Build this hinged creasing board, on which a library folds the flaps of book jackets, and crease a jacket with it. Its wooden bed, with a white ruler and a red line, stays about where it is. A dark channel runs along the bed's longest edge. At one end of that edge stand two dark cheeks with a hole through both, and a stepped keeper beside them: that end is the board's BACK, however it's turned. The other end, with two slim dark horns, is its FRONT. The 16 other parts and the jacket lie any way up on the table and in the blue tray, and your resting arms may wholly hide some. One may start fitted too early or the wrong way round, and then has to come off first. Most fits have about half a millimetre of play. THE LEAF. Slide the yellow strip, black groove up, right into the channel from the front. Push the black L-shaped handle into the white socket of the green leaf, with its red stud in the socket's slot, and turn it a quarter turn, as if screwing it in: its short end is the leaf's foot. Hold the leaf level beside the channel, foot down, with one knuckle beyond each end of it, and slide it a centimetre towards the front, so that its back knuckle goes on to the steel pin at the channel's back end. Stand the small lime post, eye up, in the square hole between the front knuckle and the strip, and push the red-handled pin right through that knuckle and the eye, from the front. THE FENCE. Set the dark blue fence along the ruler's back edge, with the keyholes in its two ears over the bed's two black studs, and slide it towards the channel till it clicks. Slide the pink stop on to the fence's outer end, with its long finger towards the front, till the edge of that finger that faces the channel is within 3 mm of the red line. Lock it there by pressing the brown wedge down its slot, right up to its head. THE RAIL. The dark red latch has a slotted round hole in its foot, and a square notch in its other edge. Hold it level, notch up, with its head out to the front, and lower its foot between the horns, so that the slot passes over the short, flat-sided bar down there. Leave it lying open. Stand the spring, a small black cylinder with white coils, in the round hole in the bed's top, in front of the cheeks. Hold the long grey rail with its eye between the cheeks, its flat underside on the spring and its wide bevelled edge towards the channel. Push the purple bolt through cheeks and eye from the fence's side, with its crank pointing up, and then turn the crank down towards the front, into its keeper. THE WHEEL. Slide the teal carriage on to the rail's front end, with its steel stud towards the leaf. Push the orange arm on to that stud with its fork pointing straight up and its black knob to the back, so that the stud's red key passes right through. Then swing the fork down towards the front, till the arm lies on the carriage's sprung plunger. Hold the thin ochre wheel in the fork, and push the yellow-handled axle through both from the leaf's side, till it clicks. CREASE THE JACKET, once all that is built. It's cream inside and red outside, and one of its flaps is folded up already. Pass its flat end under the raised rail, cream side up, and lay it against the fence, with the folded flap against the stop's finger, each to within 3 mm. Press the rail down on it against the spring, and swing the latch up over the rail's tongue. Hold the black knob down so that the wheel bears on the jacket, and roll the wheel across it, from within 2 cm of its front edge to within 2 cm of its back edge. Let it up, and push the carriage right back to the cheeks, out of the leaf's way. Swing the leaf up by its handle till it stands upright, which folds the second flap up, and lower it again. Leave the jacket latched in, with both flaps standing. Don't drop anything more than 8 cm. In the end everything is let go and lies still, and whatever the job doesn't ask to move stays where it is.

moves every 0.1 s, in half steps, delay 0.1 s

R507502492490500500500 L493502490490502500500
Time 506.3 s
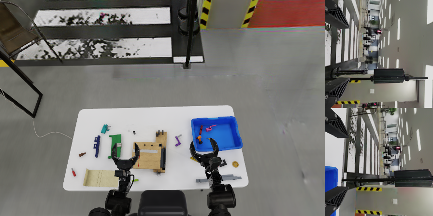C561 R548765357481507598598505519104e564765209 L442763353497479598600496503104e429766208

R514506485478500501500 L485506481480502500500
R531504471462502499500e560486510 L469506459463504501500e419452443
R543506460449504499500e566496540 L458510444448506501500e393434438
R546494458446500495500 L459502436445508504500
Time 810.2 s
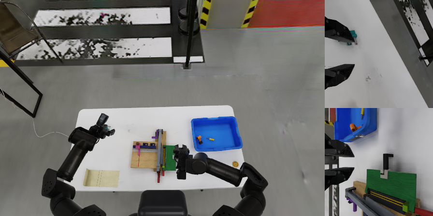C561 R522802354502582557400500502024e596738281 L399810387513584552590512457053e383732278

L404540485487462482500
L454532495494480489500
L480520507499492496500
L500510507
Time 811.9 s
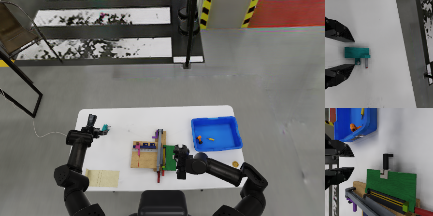C561 R522802354502582557400500502024e596738281 L385828391512587549597499477053e396735289

L500514507
L500512507
L501506504
hold
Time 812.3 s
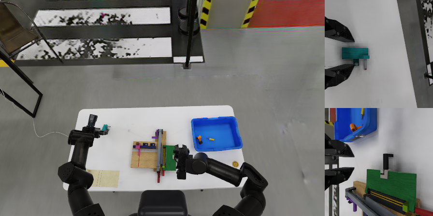C561 R522802354502582557400500502024e596738281 L385830393512587549597499477053e400735293

hold
hold
L499502498500498500460
L499502498500498500460
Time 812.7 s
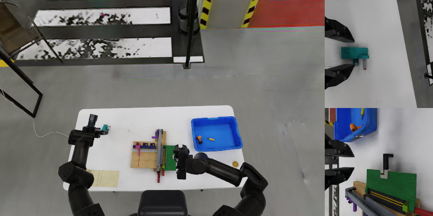C561 R522802354502582557400500502024e596738281 L385830393512587549597500477049e400735293

L500502497500500500460
L499502498500500500473
L500502500500500500473
L500500500500498500473
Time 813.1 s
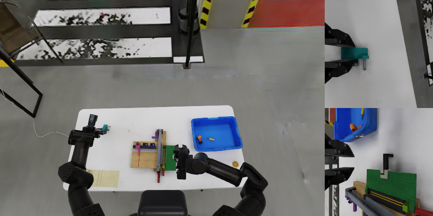C561 R522802354502582557400500502024e596738281 L385830393512586549597500477028e400735293

hold
hold
hold
hold
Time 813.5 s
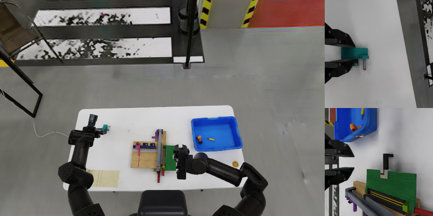C561 R522802354502582557400500502024e596738281 L385830393511587549598500478028e399735292

R492502503496498508500 L500490500
R482504506492498516500 L500478500
R470504517487496530500 L513454490
R454506525484494542500 L528438481
R456504531482494546500 L562438456498500501490
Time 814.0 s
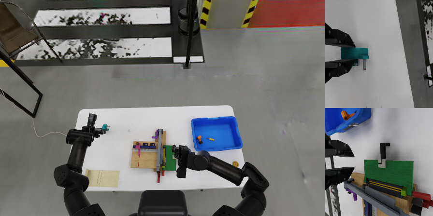C561 R515804354484585550402483499024e597737281 L386824391511587548598500479028e394735288

R453506531481492547500 L587446436497498500490
R453506533481494547500 L605454423497500500490
R450508533479494549500 L601458421497498500490
R450508530481494547500 L602464420
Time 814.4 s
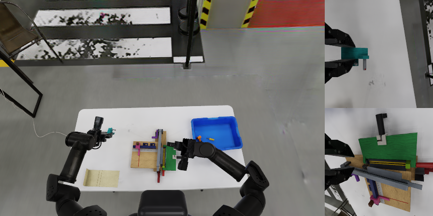C561 R504805359451580535414449498024e595737283 L403815377508588546598500482028e386739275

R454508532481494545500 L602468420499498498490
R465508524485496534500 L603474417497496500490
R479508519489498521500 L604474419499496498490
R490504507494498509500 L601478418498496497490e520536460
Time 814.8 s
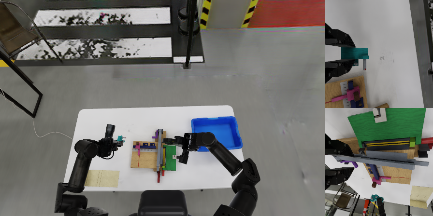C561 R495806363428566524433426502024e588738288 L423809361507589544599500485028e392751266

R496502505 L601482418498494497490e493510460
L598488413497496502490
L608490408496500501490
L610488409494498499490e506512478
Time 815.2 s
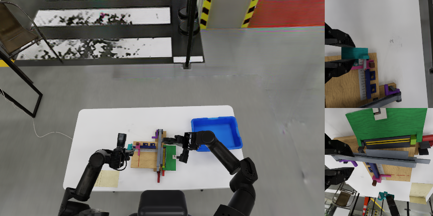C561 R495807364427564522435424503024e586738290 L443804344505590543599499490028e394756259

L611488411e476482501
L607492409496500501490
L605494410497500502490
L604502411497500502490
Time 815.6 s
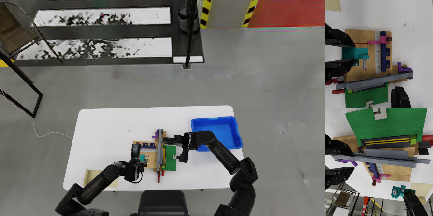C561 R494807364427564522434425503024e586738290 L464803327505592540600498494027e392752262

L602506410498500501490
L588518424500500503490e543424643
L573526437499500506490e565440629
L540528467499502506490e551458587
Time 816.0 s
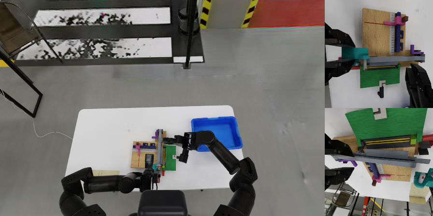C561 R494807364427564522434425503024e586738290 L483804313505593538600496497027e393741281

L508522497502504506490
L494510509
hold
hold
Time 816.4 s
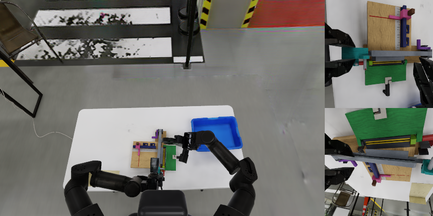C561 R494807364427564522434425503024e586738290 L486808311502593538600499496027e399737290

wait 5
L501502504
L500506510
L500506507
Le504484515
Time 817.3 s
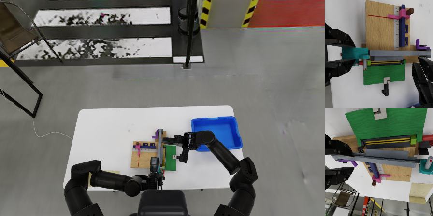C561 R494807364427564522434425503024e586738290 L486808312503592538600499496027e399737291

Le504484515
hold
hold
hold
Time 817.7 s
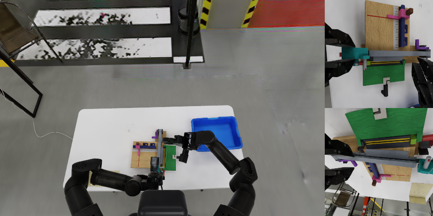C561 R494807364427564522434425503024e586738290 L486809312502592538600499496027e400735292

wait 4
L500500503498502501490
L499500506
L498500514
L499500516e507478520
L499500516e510474523
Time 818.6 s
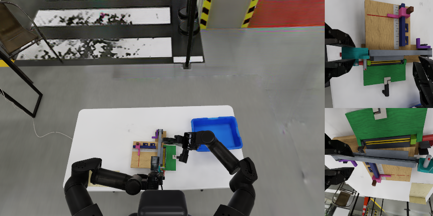C561 R494807364427564522434425503024e586738290 L486809313503593537600499495028e400734293

L498500517
L497502510
L498502504
hold
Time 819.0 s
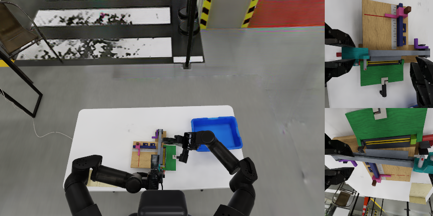C561 R494807364427564522434425503024e586738290 L486809315503593537600499495028e401731296

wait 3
L500500507
L500502513
L500502517
L500502517e508478517
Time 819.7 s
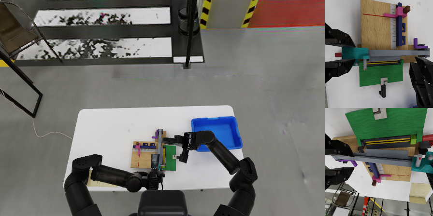C561 R494807364427564522434425503024e586738290 L486810316502593537600499495028e401730296

L500500517e510476520
L497500512
L498500511
L501502512501498502490
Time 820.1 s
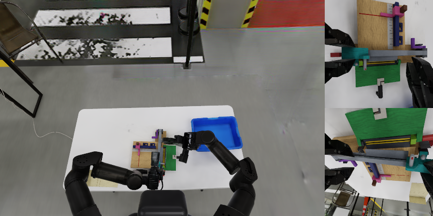C561 R494807364427564522434425503024e586738290 L486810319502593538600499495028e402727299

L501502512e511482514
L499500506e507482512
L497500502
hold
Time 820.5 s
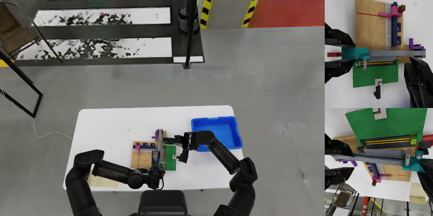C561 R494807364427564522434425503024e586738290 L486810321502592538600500496028e403725300

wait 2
L499502508
L500502517
L499502526
L502500529
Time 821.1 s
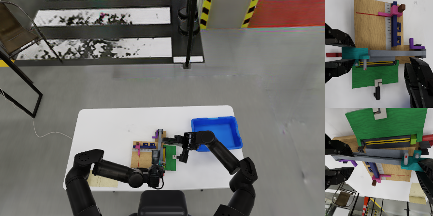C561 R494807364427564522434425503024e586738290 L486811322502593537600500495028e404724301

L500498533e511478514
L500494533506498501490e509474516
L499492536507498500490
L501494534506498498490
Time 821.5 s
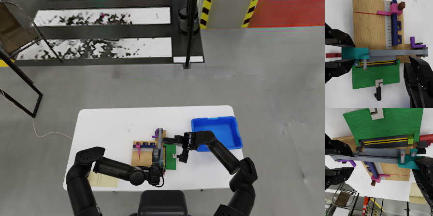C561 R494807364427564522434425503024e586738290 L487812324501593536600501495028e405722303

L499494536
L499494531
L499492526e506484508
L500492523e506486508
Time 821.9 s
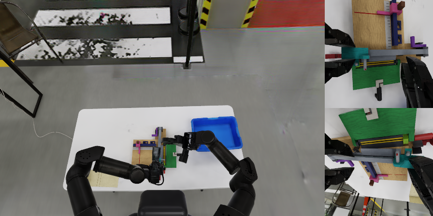C561 R494807364427564522434425503024e586738290 L487812326502593537600500495028e405721303

L500492520
L499492518
L499492518
L499492518
L500492517
L500492517
L500492517
L499492518
L499492518
L500492517
L500492517
L500494513
L498494507502498499490
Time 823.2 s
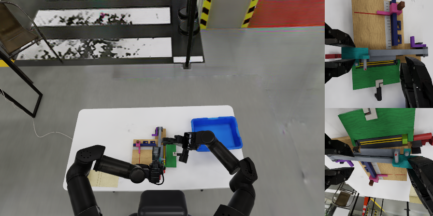C561 R494807364427564522434425503024e586738290 L487812326502593537600500495028e406719304

L500496503500500500490
L500498500
hold
Le505490506
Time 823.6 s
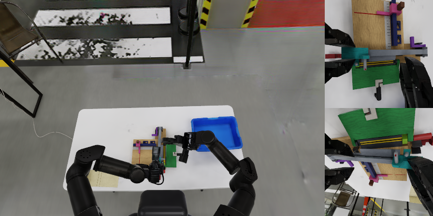C561 R494807364427564522434425503024e586738290 L487812327502593537600500495028e406719304

Le505490506
hold
hold
L500500500500500500514
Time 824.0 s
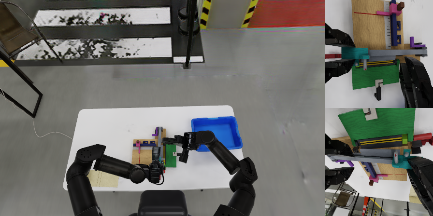C561 R494807364427564522434425503024e586738290 L487812327502593537600500495028e407718305

L500500500500500500510
L500500500500500500509
hold
hold
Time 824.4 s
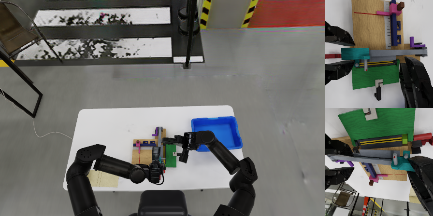C561 R494807364427564522434425503024e586738290 L487812327502593537600500495036e406718305

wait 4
L500490500
L500480500
L501454502
L502434503
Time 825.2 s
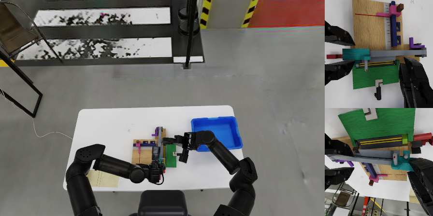C561 R494807364427564522434425503024e586738290 L486809326501593537600500495036e406717305

L506452505
L505482504
hold
Le502490503
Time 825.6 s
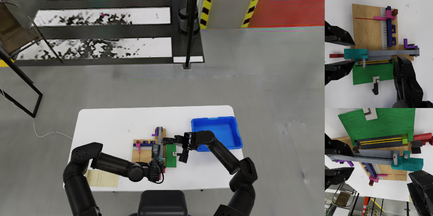C561 R494807364427564522434425503024e586738290 L487802327502593537600500495036e405713305

R516496501 L501488522494500499500
R533494500 L503478543488500501500
R572488503 L505478599482496499500
R600482502 L508490632472496499500
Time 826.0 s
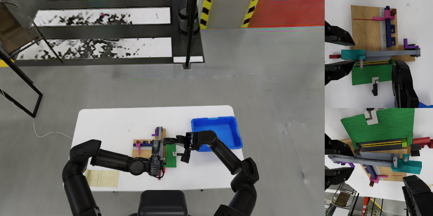C561 R499806364426564522435424503024e588737289 L487801331501596529600500494036e406709307

R616480507 L503510633477494500500
R616480507 L503532610484494499500e566524520
R586484508 L500540556490496500500e542536509
R560488507 L500532520494496499500
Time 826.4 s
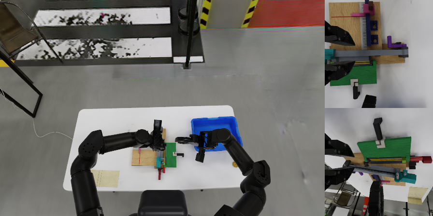C561 R519803364427564522435424503024e596731286 L487805353501599514600500496036e416707311

R526492501 L502514503
R512498503 L501504502
hold
hold
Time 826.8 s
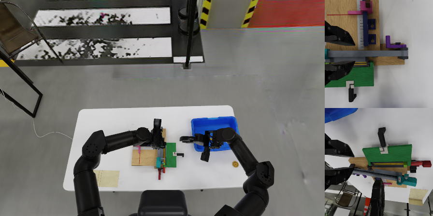C561 R524802364427565522434425503024e598730285 L487808354501599512600500497036e418710311

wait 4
L501514502
L502524503
L500526500
L498520501
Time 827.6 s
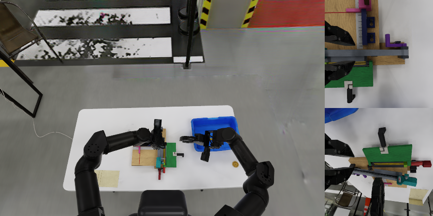C561 R524802364427564522434425503024e598729285 L488810355501599513600499497036e419711311

L498514501
L498512501
L501514502
L501516502
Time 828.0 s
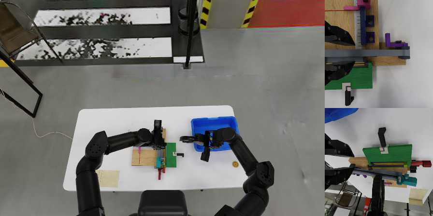C561 R524802364427564522434425503024e598729285 L488813355501599513600499497036e420713311

L500516500e502518496
L497510500e499516496
hold
hold
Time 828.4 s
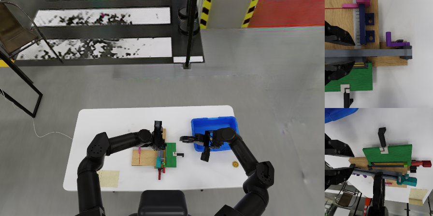C561 R524802364427564522434425503024e598729285 L488816355501599512600499497036e421715311

hold
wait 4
L501500502501498502463
L500500500501498502463
L504500499500500500473
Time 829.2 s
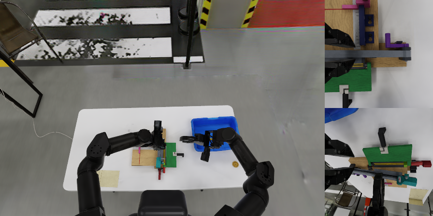C561 R524802364427564522434425503024e598729285 L487816355500599513600500498023e421715310

L502500499500500500483
L502500499500500500483
L502500499500500500483
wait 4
L502500493
L504500489
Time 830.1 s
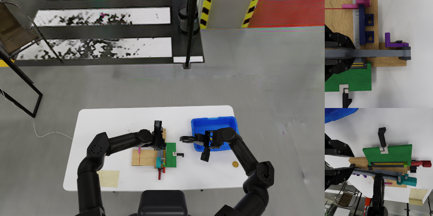C561 R524801364427564522434425503024e598729285 L488816355500599513600500498018e421715310

L504500482
L504500479
L505502476
L503502478
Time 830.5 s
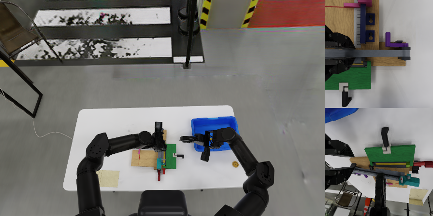C561 R524801364427564522434425503024e598729285 L489815353500599514600500498018e420715310

L501504482
L501504482
L503504480
L503504480
